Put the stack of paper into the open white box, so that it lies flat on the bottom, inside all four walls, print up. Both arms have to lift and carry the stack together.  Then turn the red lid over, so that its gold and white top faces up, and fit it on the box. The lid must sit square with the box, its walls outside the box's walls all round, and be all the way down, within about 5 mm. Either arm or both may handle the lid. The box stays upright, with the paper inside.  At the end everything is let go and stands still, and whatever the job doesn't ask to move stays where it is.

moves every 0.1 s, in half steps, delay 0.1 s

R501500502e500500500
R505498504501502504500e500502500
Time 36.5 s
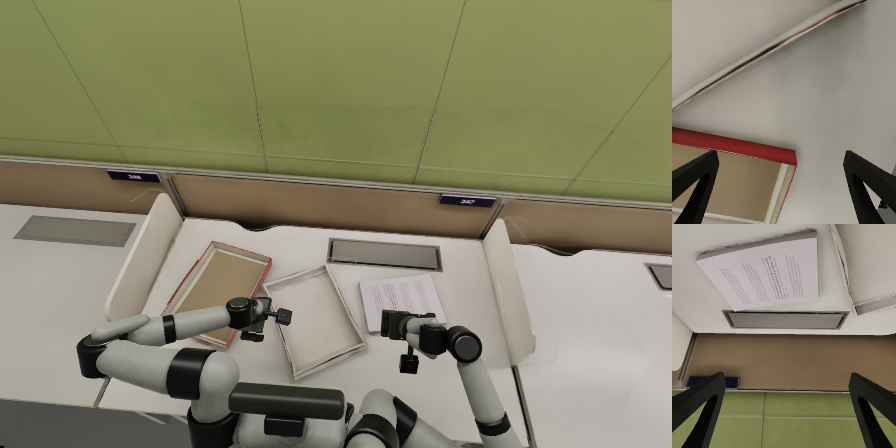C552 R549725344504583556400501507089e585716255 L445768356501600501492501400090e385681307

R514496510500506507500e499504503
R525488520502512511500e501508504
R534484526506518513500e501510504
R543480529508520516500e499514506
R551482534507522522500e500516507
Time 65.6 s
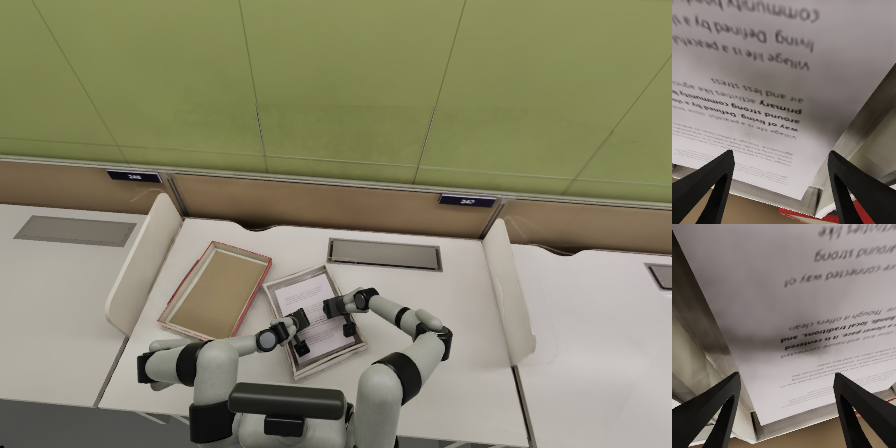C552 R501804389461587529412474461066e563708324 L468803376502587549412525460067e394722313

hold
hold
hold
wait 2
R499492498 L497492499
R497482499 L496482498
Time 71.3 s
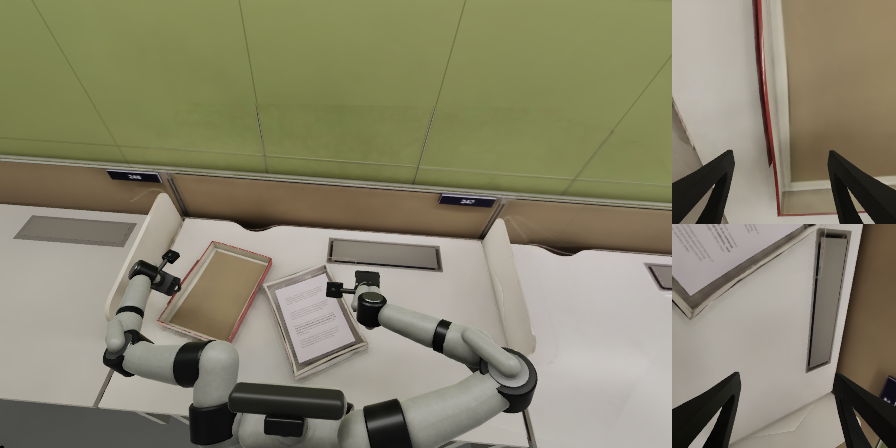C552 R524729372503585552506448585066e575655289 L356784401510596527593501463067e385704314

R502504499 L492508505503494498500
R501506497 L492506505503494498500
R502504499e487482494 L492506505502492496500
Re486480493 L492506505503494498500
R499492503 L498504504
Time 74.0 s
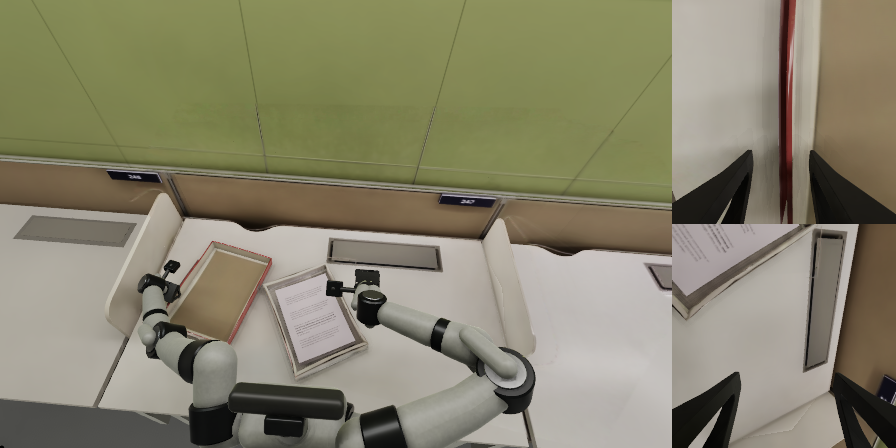C552 R524729372503585552506447585066e573653288 L351803403508595530596501471040e398717326

L511522495
L510524493
L508520495
L512520497
L513518498
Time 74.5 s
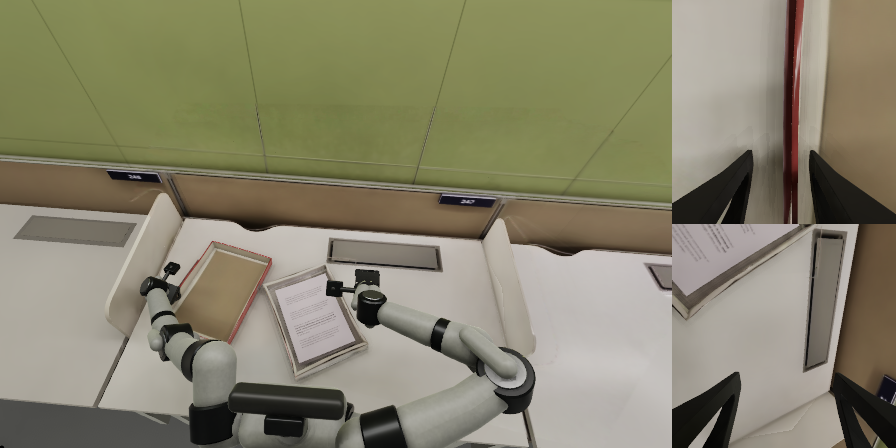C552 R524729372503585552506447585066e573653288 L351806403508595531596501472040e402722328

L510516501
L509512499
L504506499
L504506499
L507506500
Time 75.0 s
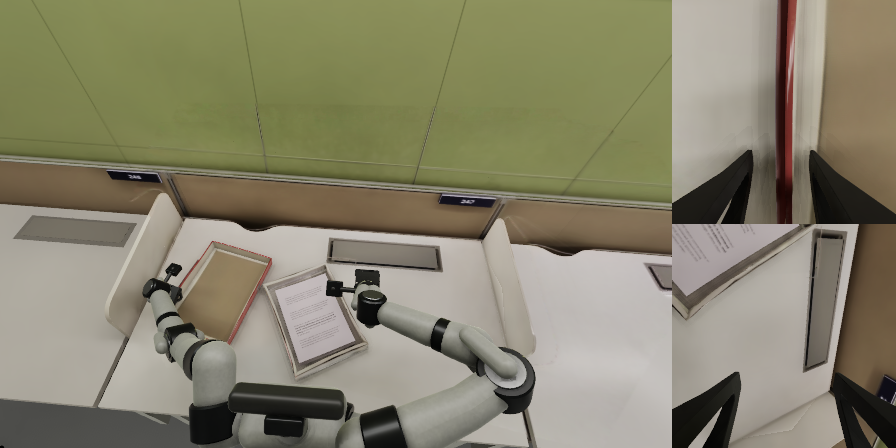C552 R524729372503585552506447585066e573653288 L351808403508595531596501471040e404724328

L506504501
L503504501
hold
L501504502
hold
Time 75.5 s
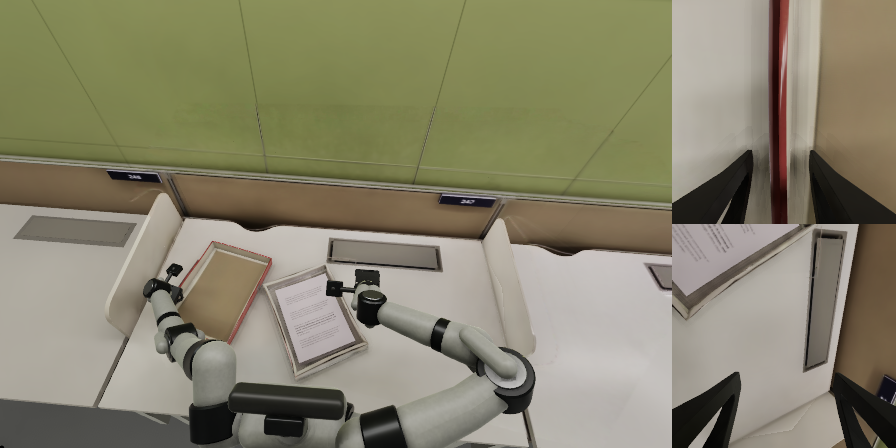C552 R524729372503585552506447585066e573653288 L352808403509595530596501471040e404724328

hold
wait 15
R500500500500500500514 L500500500500500500460
R500500500500500500514 L500500500500500500460
R500500500500500500509 L500500500500500500473
L500500500500500500494
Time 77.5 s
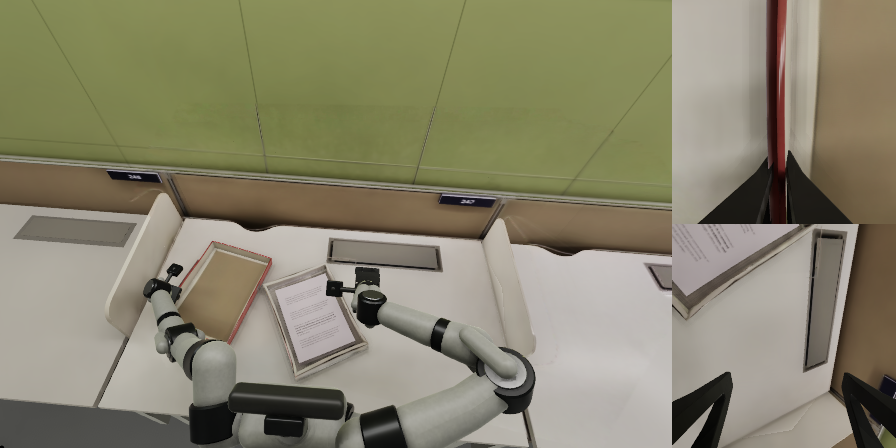C552 R524729372503585552506447585079e573653288 L352808403509595530596500470002e404725327

hold
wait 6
L500484500508500497498
L501470502516500495498
L497450495522500493498
L492444484522496490498
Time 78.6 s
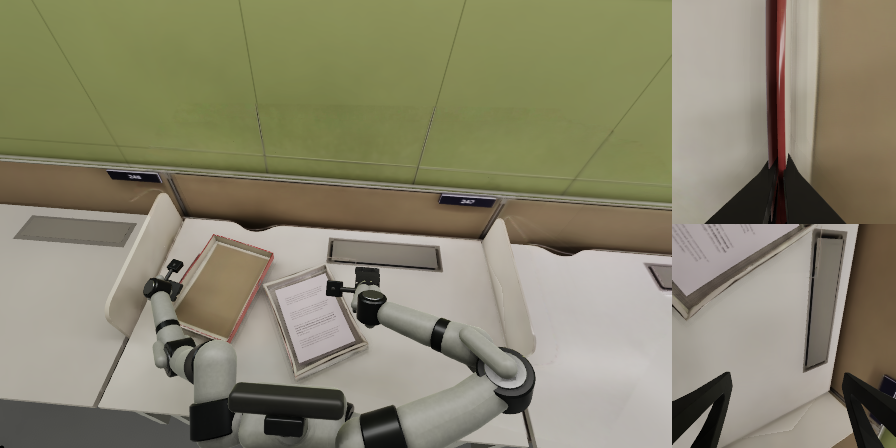C552 R524729372503585552506447585079e573652288 L354803406511592538595501468003e403733320

Re490488495 L493436490522498490498
Re488486496 L508428505523496492498
R499494503 L520428509523494495498
R498496504 L527428509523492492498
L525462505515496493498
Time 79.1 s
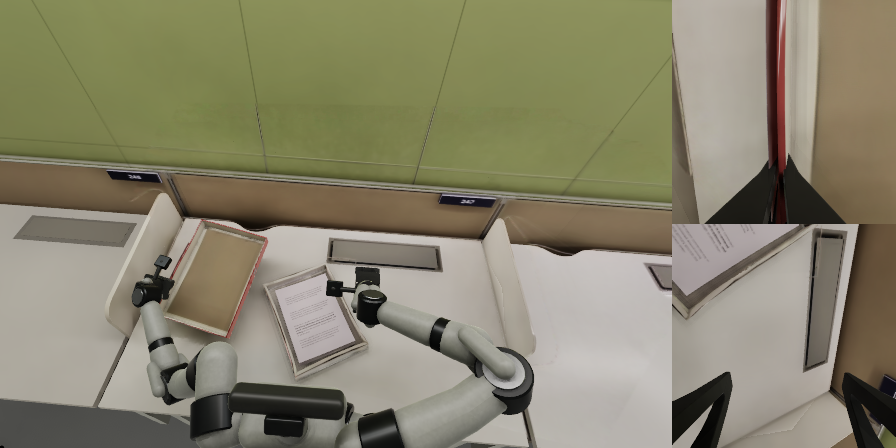C552 R524729372503585552506447585079e571651287 L355786405514582555596503472003e402743307

R496492505498498501500 L532470508515492493498
R492486510 L544462512518488491498
R490480514497496502500 L554446520523486492498
R479462526494492506500e482478498 L554442525531486492498
R472446535493490507500e479476501 L554446525536484493498
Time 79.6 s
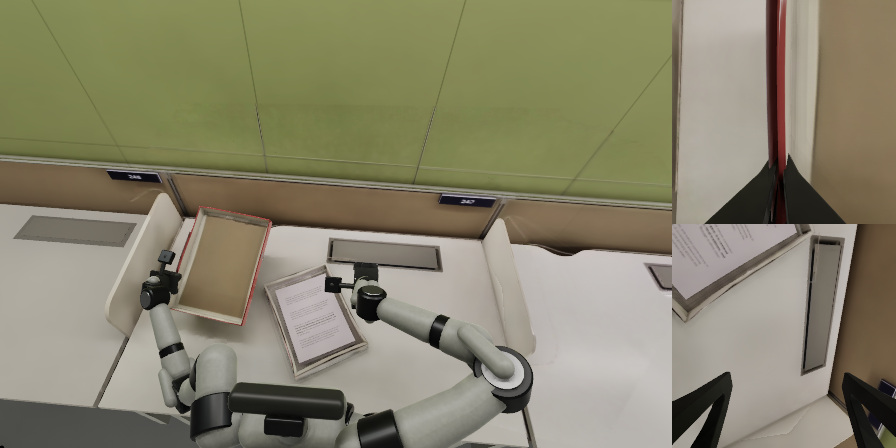C552 R522726375500586551505449586079e570650288 L365775408513572568598501480003e409750304

R470432541494490506500 L551456524538484492498
R465440537493490507500 L549468523535486492498
R480464525494494506500 L529478515524492494498e543520496
R480464525496494505500 L527474516526492495498
R475458528492492505500 L530464521532488498498
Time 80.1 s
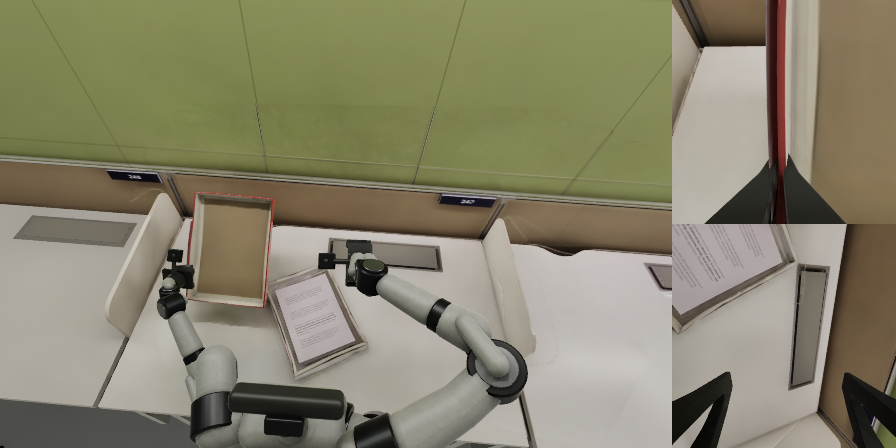C552 R515713383491589546502454589079e566646290 L375766413507550586600500492003e426758303

R477460527496494505500 L531472518527492497498
R476464522494492506500 L533480517526492495498
R474460526490490507500 L532474520531490499498
R478460529496494505500 L533476517526492495498
R478466524495494503500 L537480517526494495498
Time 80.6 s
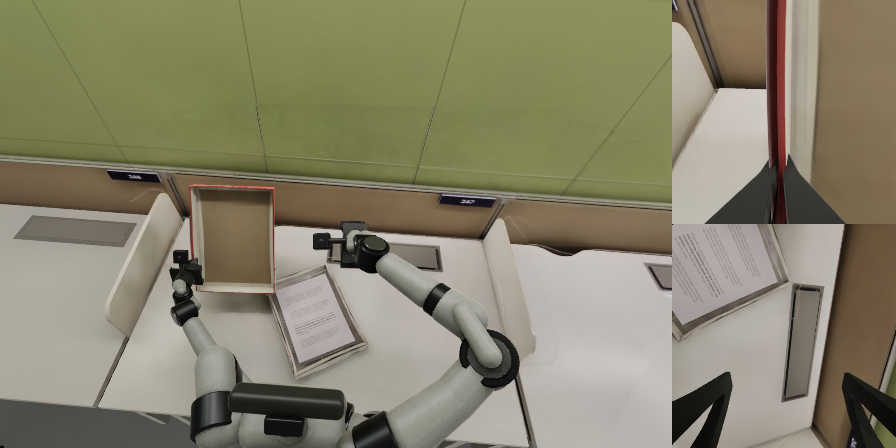C552 R510701390484589542499457590079e564645294 L382761417501530595600500499003e437761303

R472464527492490505500 L535472518533490500498
R478462529496492505500 L537476517527494497498
R479466526493494504500 L536482512524494496498
R474466529490492507500 L534478512532490501498
R475464528496492505500 L534482512526492500498
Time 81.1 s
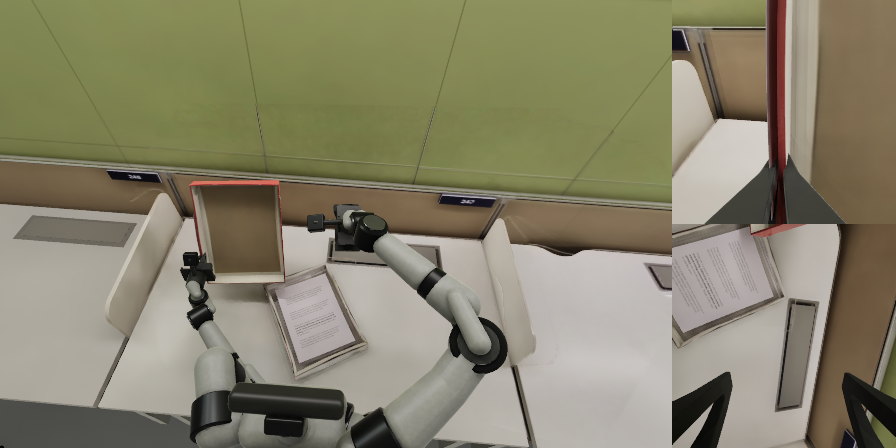C552 R504692397477590536495462592079e560644300 L389755420494507600600501506003e447762302

R475466524495492503500 L534488512524494496498
R471464528492492505500 L530478509532490501498
R474466526496494505500 L527482509525492498498
R470470524495492503500 L532488513525494498498
R466468529491490504500 L523480509534490502498
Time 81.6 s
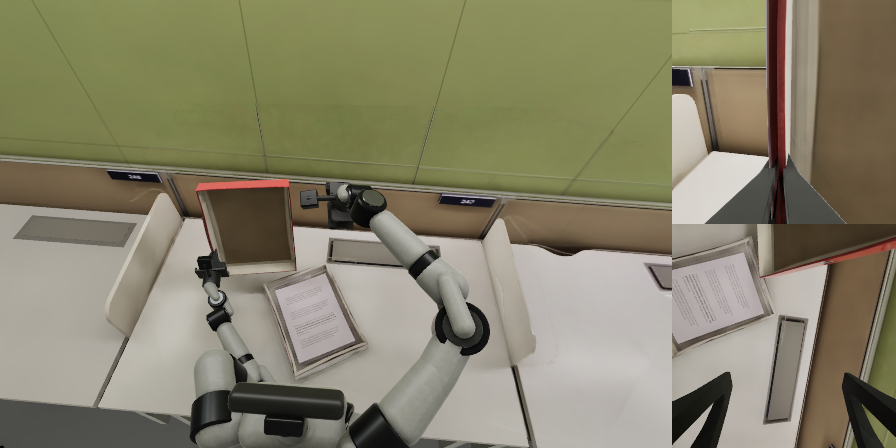C552 R498681404471590532492465593079e554644307 L397753423489486598599501511003e453762302

R471470526493494504500 L521488510525494498498
R463476520495494503500 L521488515525498498498e486494519
R454474525493492504500 L515478516536496500498e471488533
R459476522497492502500 L515490516527498501498
R447496510 L509488513525498503498
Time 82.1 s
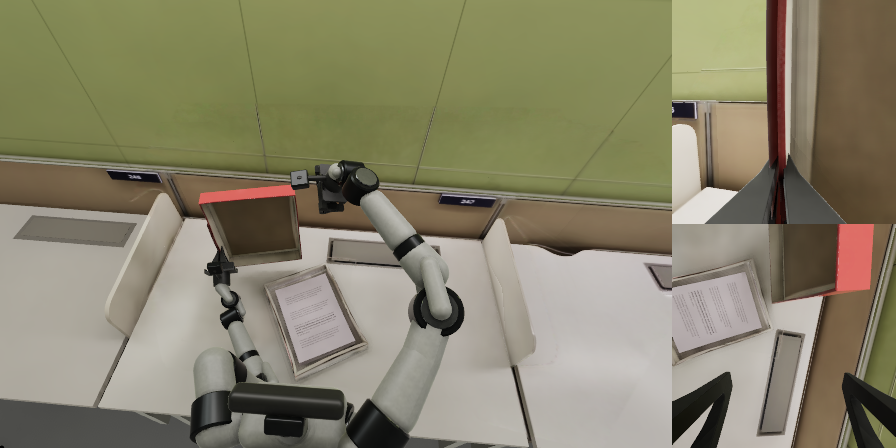C552 R488672411464590526488468594079e545645316 L404753426486462592599499515003e451759308

R439508506 L505476511534498504498
R446504504 L503482512525498503498
R454508503 L494484506517498501498
R466510506 L489478502514498500498
R468510506 L491486504512500500498
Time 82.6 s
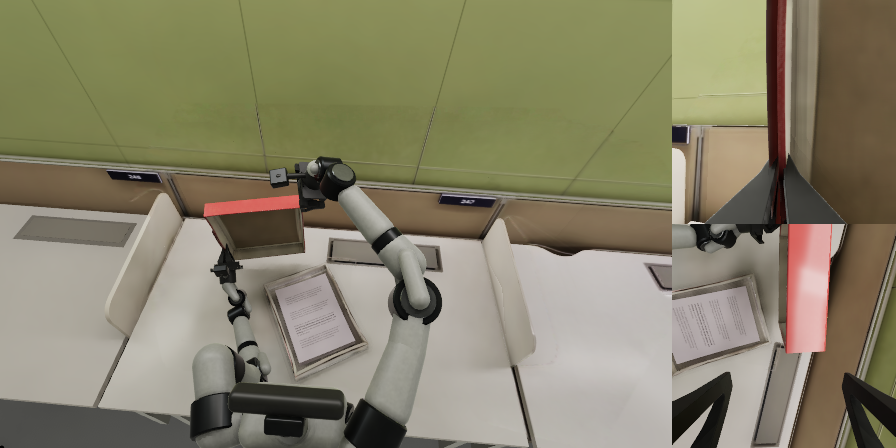C552 R477674412465591524485469594079e537646320 L406751428487446583599499514003e446755316

R467508505 L492488503510500501498
R474508505 L495488503508500502498
R486508504 L498486504
R493512504 L498486501
R495512503 L498490501
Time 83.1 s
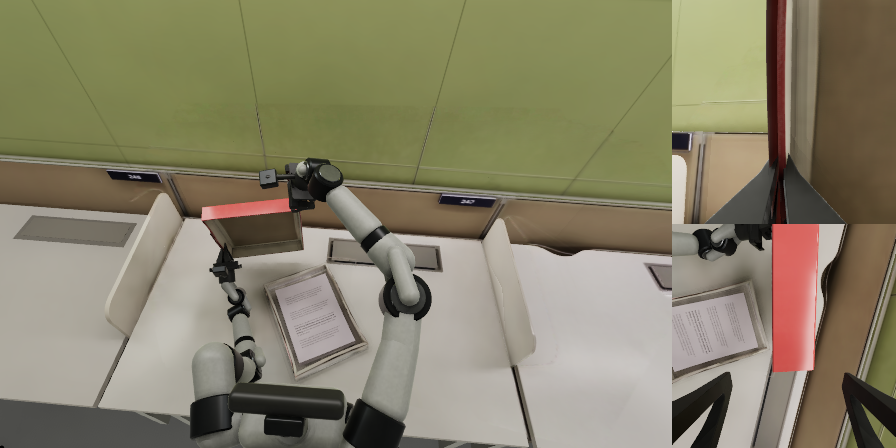C552 R471675412465590524485469594079e534647322 L404750428487442581599499515003e442752320

R494514502 L498492501
R494514502 L498494501
R493516500 L499494498
R493516500
R494512499
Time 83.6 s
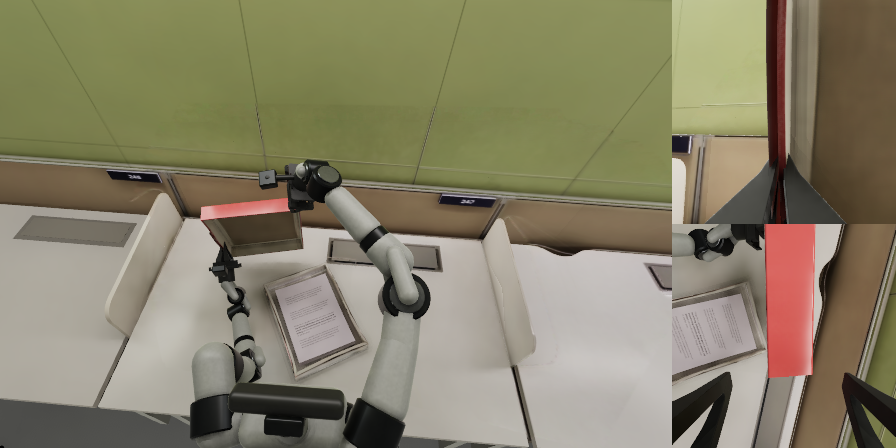C552 R470677413465590525486469594079e533647322 L404749428487442580599498515003e442752320

R497508499
R500508500
R499508498
R499508498
R499504498
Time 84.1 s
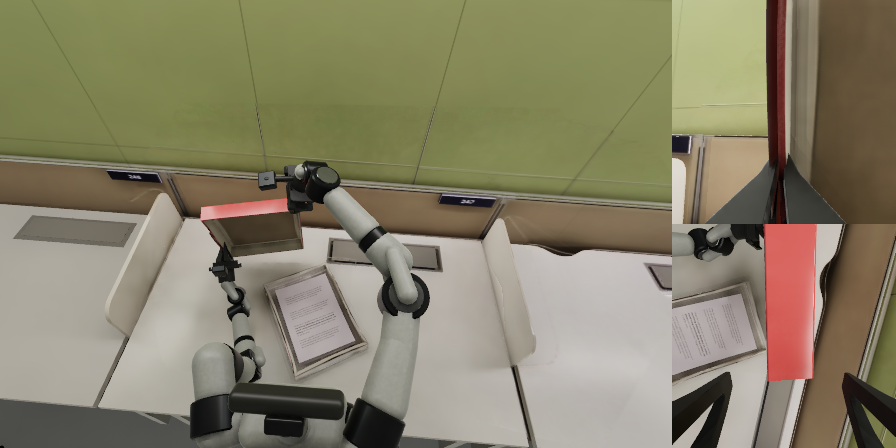C552 R470678413465590525486469594079e533648323 L404749428487441580599498515003e442752320

hold
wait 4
R495506503500500500492
R492512505500500500492
R486522511500500500495
R488528515
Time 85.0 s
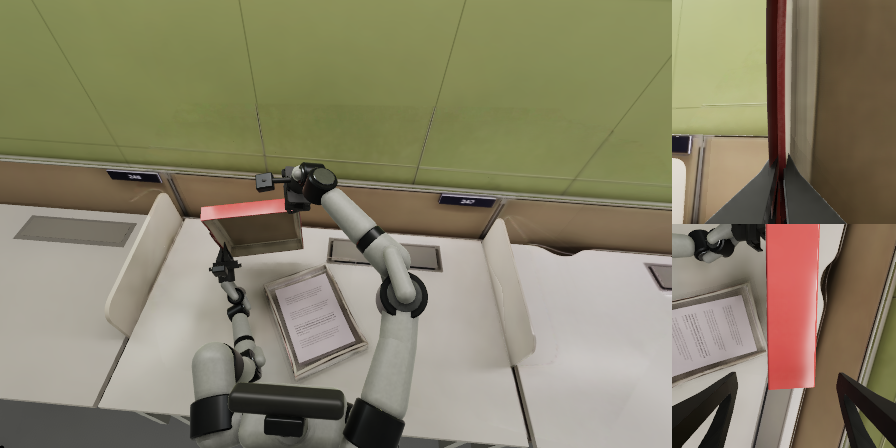C552 R468679413465590525485469594071e532648323 L404749428487441580599498515003e442752320

R494524513
R500520512
R500516512
R500518512
R502516511
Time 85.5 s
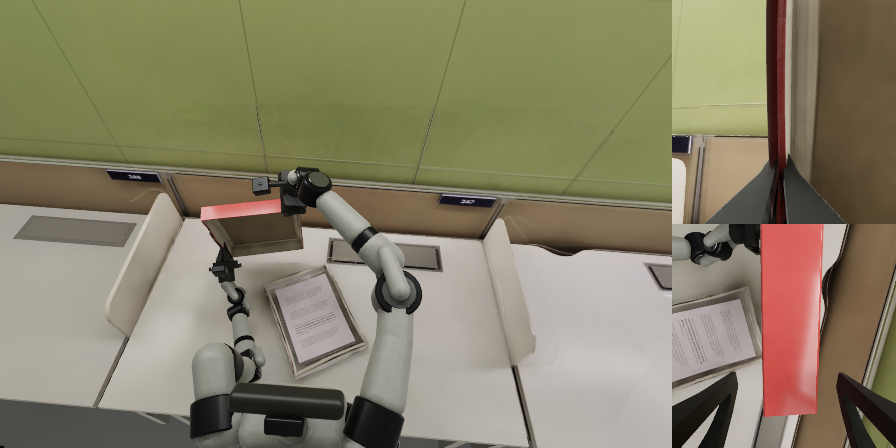C552 R465684415465590524485469594071e531650325 L404749428487441580599498515003e442752320

R504512509
R505510508
R505512508
R503514508
R503512508
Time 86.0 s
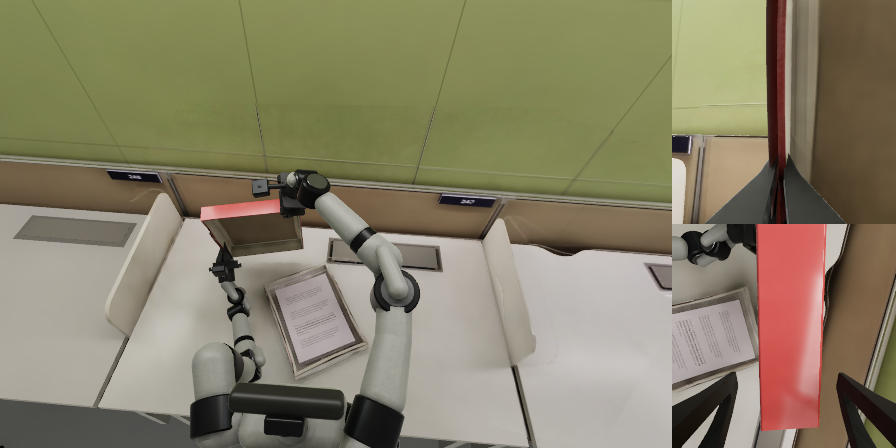C552 R464687416465590524486469594071e530651326 L404749428487441580599498515003e442752320

R503506505
R506502506
R509500506
R509500506
R509500506
R505500504
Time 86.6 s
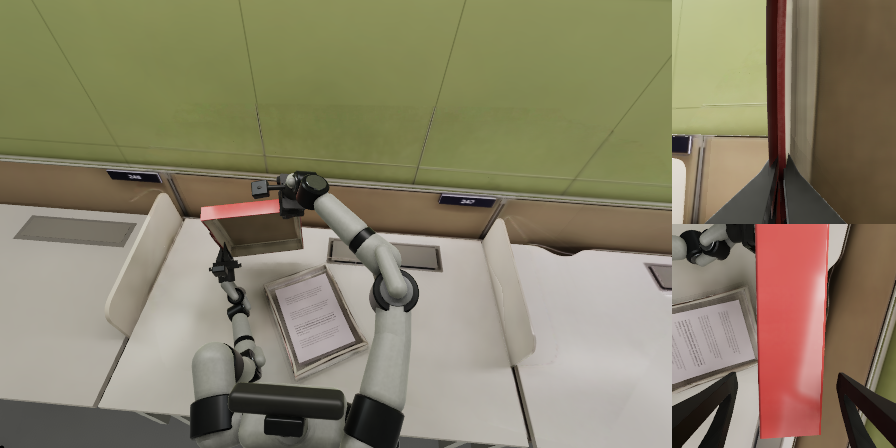C552 R464688416465590524485469594071e530652327 L404749428487441580599498515003e442752320

R504500502
hold
hold
R500500500500500500460
R500500500500500500460
R500500500500500500460
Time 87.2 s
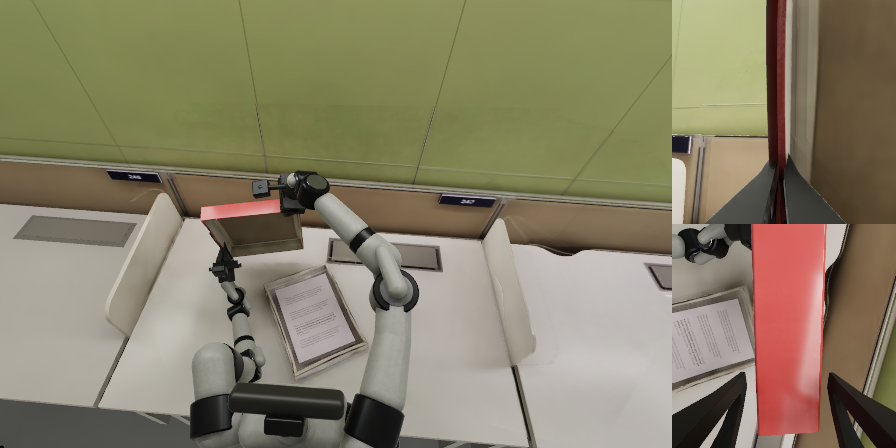C552 R464688416465590525486469594049e530652327 L404749428487441580599498515003e442752320

R498500501500500500460
R499500503500500500460
R501500502500500500460
hold
hold
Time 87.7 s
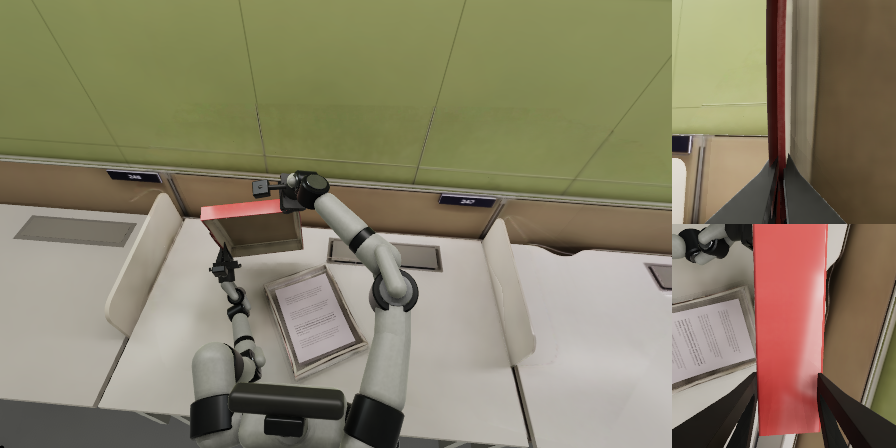C552 R464688416465591524486469594041e530652327 L404750428487442580599498515003e442752320

L501498502500500500529
L500498500500500500529
L501500502500500500523
R497496499 L501504502498500501505
R497496499 L501504502
hold
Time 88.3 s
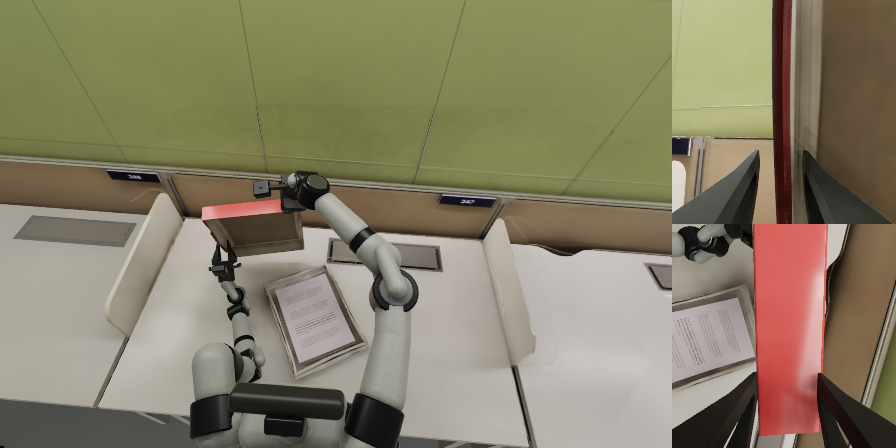C552 R465689417466591524486469594041e530652327 L404749428487441580599499515030e442752320

hold
L503516493491500501500
L509528485484500501500
L507540467473498499500
L502548456463498498500
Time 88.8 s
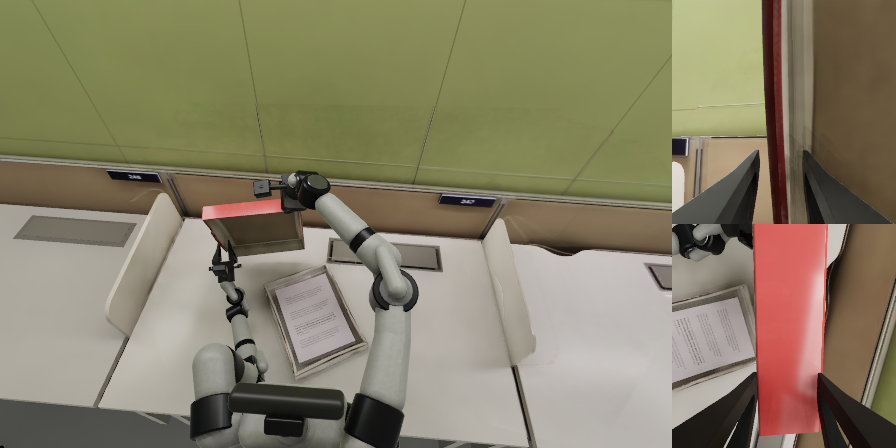C552 R465689417466591524486469594041e530652327 L406749427490446583599502514030e445755315

L485532448462500501500
L475524450462506503500
R512508492506498501490 L458512458467512505500
R525518486509494503490 L441506464470514505500
R530518490509496503490 L441506472476510504500e454510470
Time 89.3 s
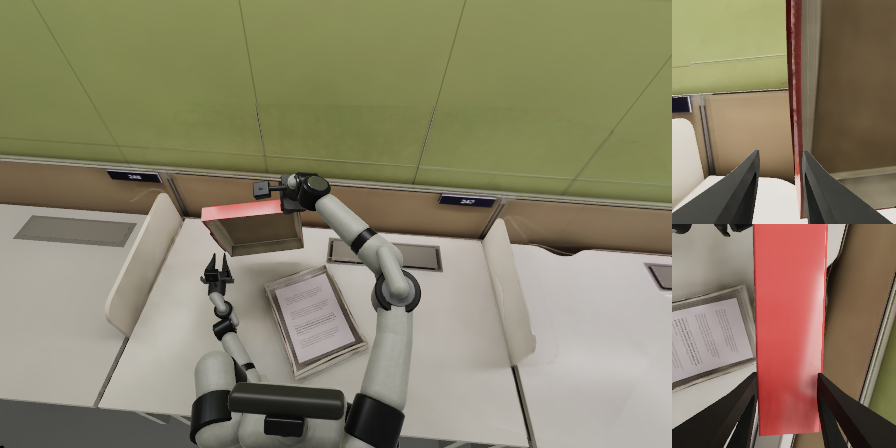C552 R465689416465590526485467593041e533652326 L401754417495473596600507507030e451764297

R547526491513496506490 L445500474482510505500e449508473
R552538481520492509490 L444504477479514504500
R554542477517492508490 L435500473479512504500
R561542484517494508490 L439494473480514506500
R559540481520492509490 L446492475480516506500
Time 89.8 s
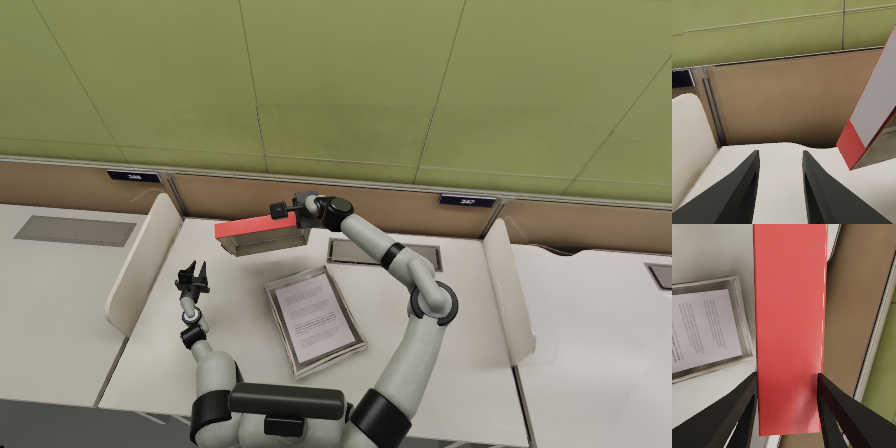C552 R475697411459584535480454587041e550654320 L386756410506493600599510495030e439765292

R552538478519492507490 L445490474483514506500
R555542481519494507490 L450492471483514506500
R556544483522492507490 L457496471480516506500
R553542482520492509490 L456500469481514508500
R556546483517494508490 L458500468482514509500
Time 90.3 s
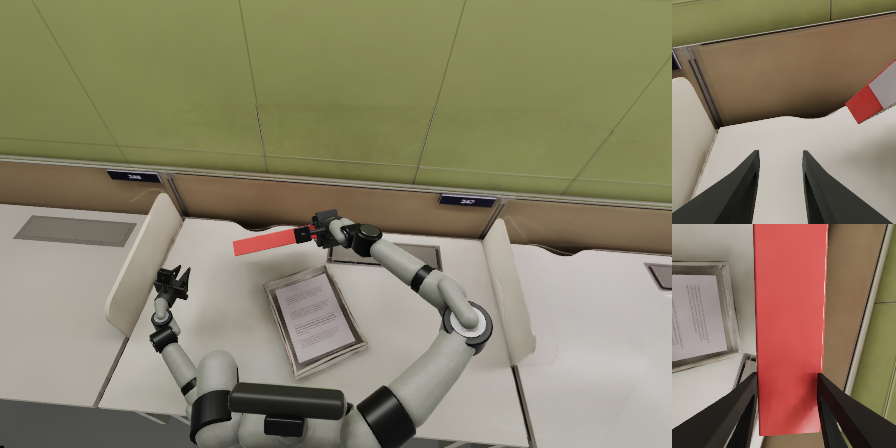C552 R487707406450574545478439576041e564658311 L374755404519511598597514480030e426762289

R555548481520492509490 L461504466481516508500
R549544480519492507490 L460502464481514508500
R549548480519492507490 L463504465482514509500
R548548478520492509490 L469506463482516509500
R545546481520492509490 L467508460482514509500
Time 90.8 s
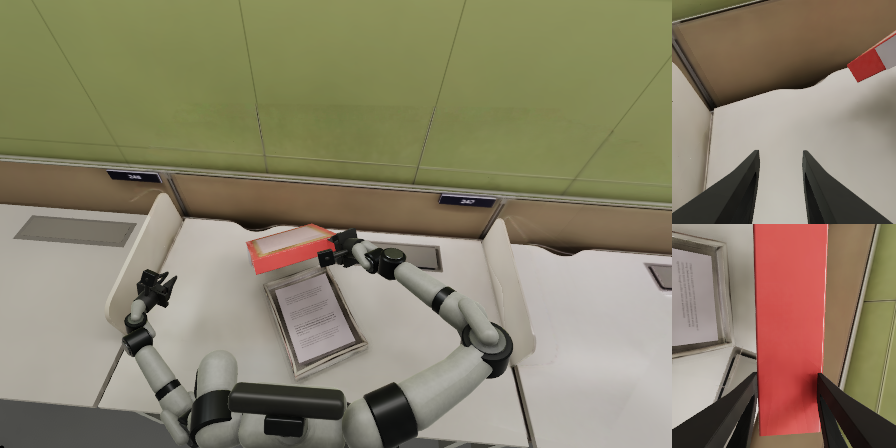C552 R499718402442562553476425562041e573663304 L366756396530527591592517465030e414758286

R546550479519492507490 L474504467485510507500
R546552479520492509490 L484504475490510507500
R546550482517494508490 L487506480492508503500
R548556483517496508490 L489504486
R544556479520494509490 L496498493
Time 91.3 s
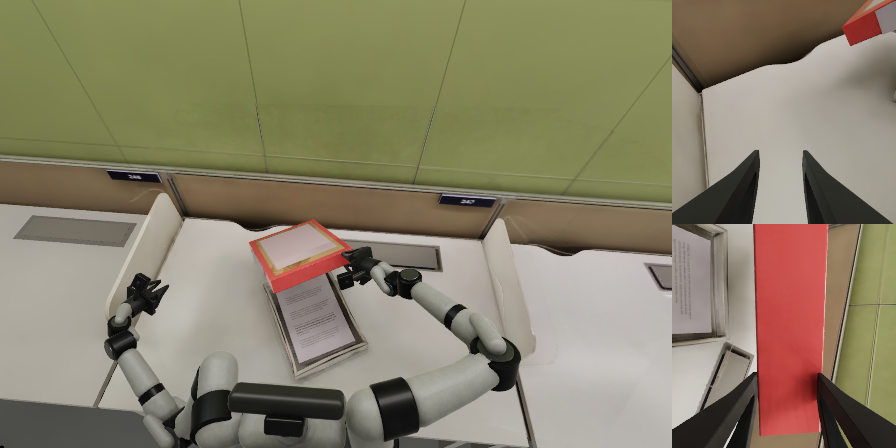C552 R509730397435549558477414546041e578669300 L361759390536539585588517456030e407755284

R539554479517494508490 L498496497
R539558475516496506490e520546494 L498496497
R531560470520496509490e522554490 L498496497
R527558468518498510490 L498496497
R519564459514498507490 L498498497
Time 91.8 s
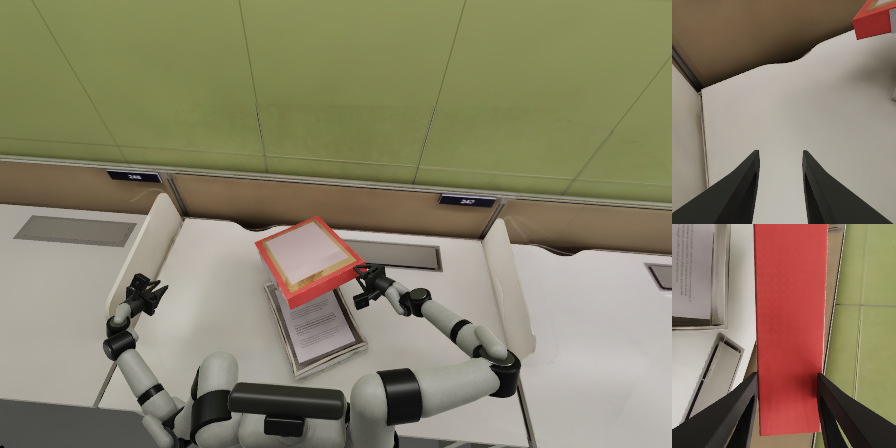C552 R519743392430534563481406530041e582680298 L361758390536539585588517455030e407754283

R513558458516500506490
R514552460516504506490
R509570437510504508490
R508578424505504508490
R504570426507504507490e520596420
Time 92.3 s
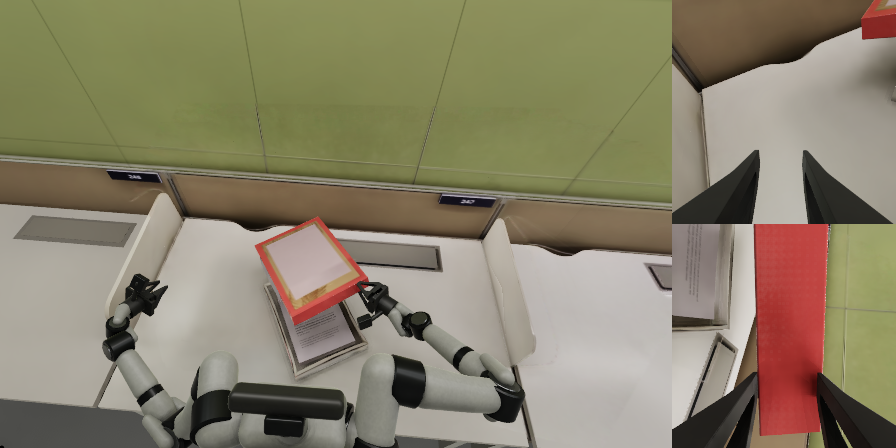C552 R522753383429520567485402513041e589699288 L361758389536539585588517455030e407754283

R497564418503504505490e513584418
R490560416501504504490e505576413
R483556415499502506490e497570414
R479552423497502507490e491558424
R480546432494502506490e489544438
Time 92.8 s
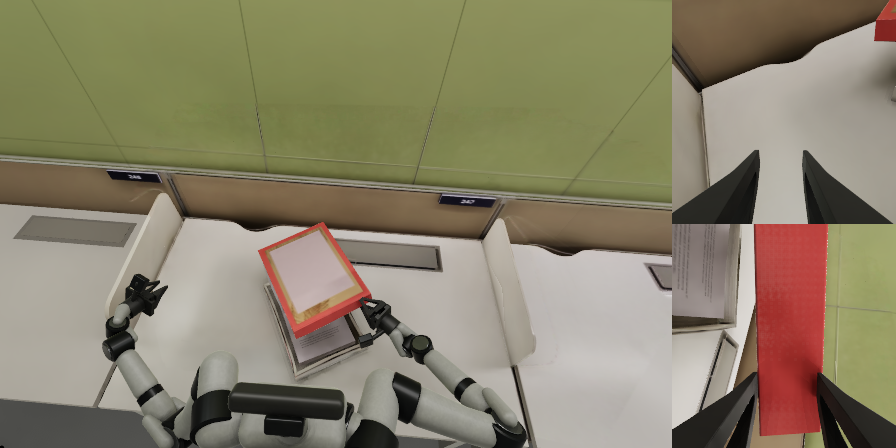C552 R523760373431514571486401506041e591713275 L361758389536539585588517455030e407754283

R485532450494504506490
R491514472
R491502482
R492502484e476546449
R492502484498502504490e470552443
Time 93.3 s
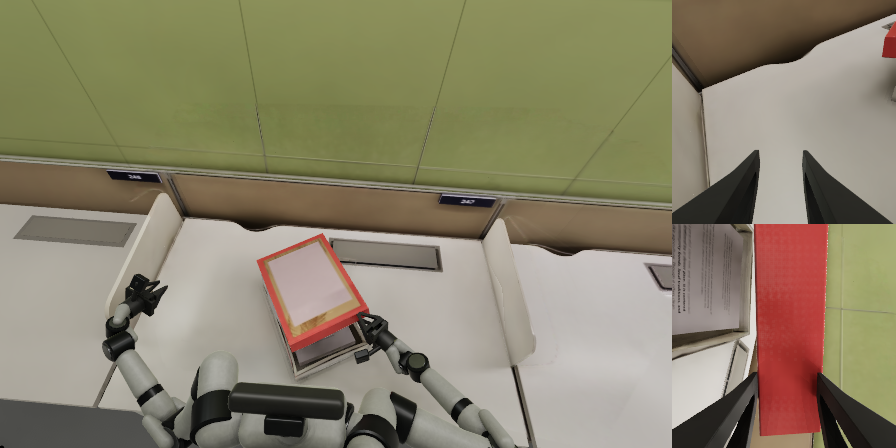C552 R521765365432514572488401508041e589720265 L361758389536539585588517455030e407754283

R493496485
R492494488
R491498487e473534465
R492498491e475532469
R496494498
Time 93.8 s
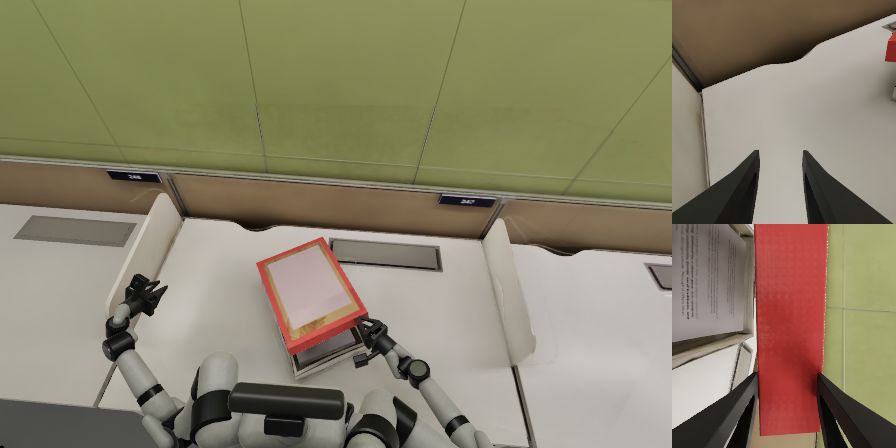C552 R521766362433515573489401510041e584728256 L361758389536539585588517455030e407754283

R496492501
R496494501
R496492501
R496492501
R494494499
R496496501
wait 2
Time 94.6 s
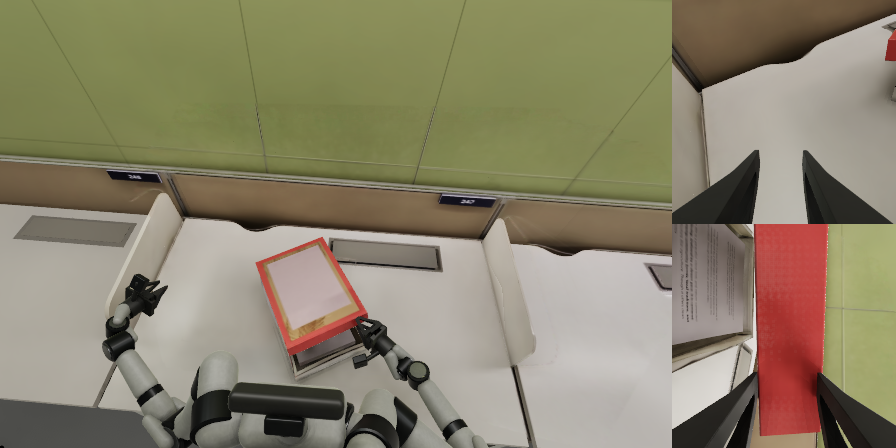C552 R520765362433514573490401509041e582730253 L361758389536539585588517455030e407754283

hold
hold
R498486494490500495490
R499472491480498487490
R495482489481498489490e471522462
R494508487484498494490e468532469
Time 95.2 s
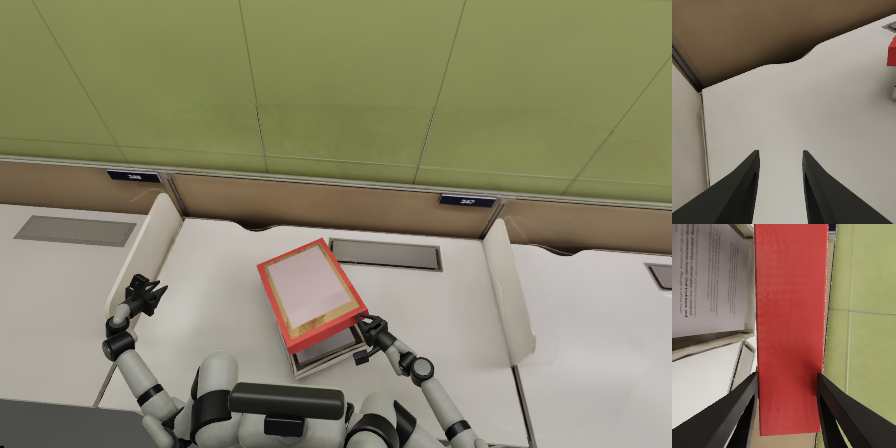C552 R520761362433523570483403516041e581730251 L361758389536539585588517455030e407754283

R502530492492502498490
R505536497503502501490
R507546496504502502490
R515552497504502499490e476530496
R514530500506504501490e464538485
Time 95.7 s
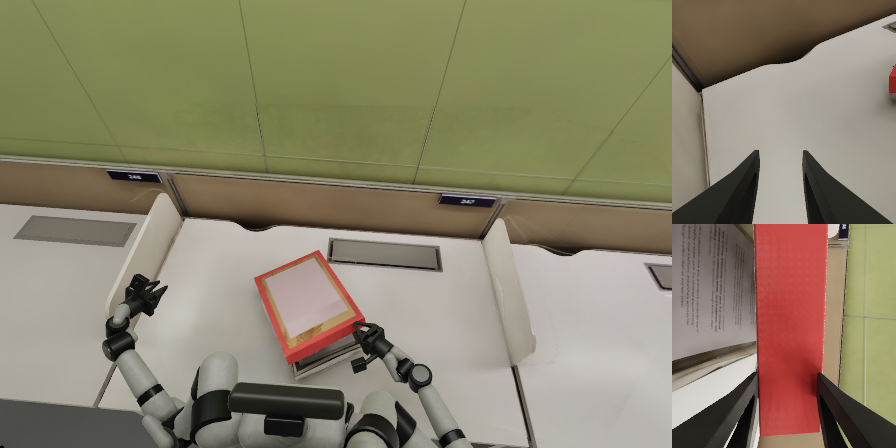C552 R519770358432526568483403520041e577735247 L361758389536539585588517455030e407754283

R513514498505508504490
R512508497504508502490
R508516490501506502490
R510534489500506507490e464528481
R512548490499506510490e456538488
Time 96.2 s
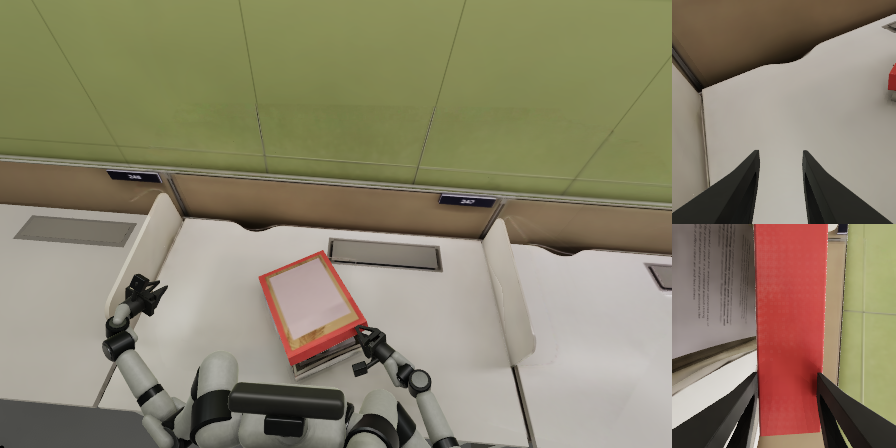C552 R520774357434522571485402516041e572740245 L361758389536539585588517455030e407754283

R513558491500504512490
R512544497504502509490
R507528500502502506490e472526504
R508524497502502503490e465528497
R507524496504502502490
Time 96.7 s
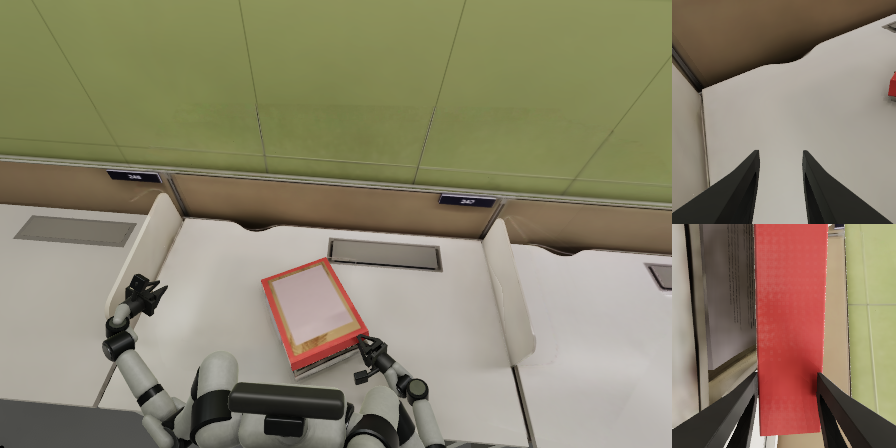C552 R522785354433517573493402517041e565746244 L361758389536539585588517455030e407754283

R509522499
R505516497504500502490
R505514497e469522501
R505514497e464524500
R507510500501502502490
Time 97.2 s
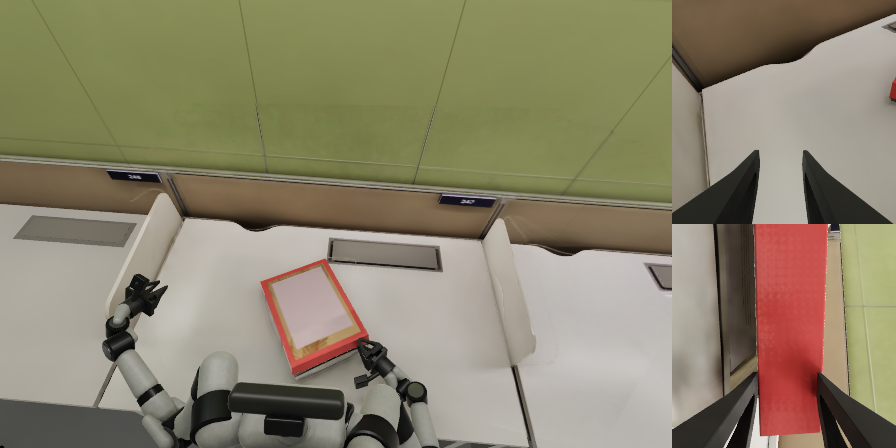C552 R522789353433513573495401513041e560750244 L361758389536539585588517455030e407754283

R508506497
R508504495
R507504496e469516496
R506506491e462518493
R506508491
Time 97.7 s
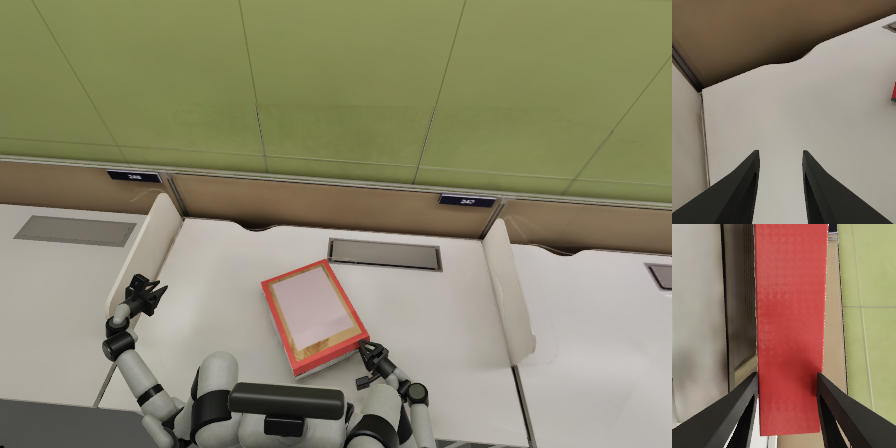C552 R523789352432512573495401512041e556753244 L361758389536539585588517455030e407754283

R507508493
R504508495
R503506498
R503506498
R502506496
R502504496
R503504498
hold
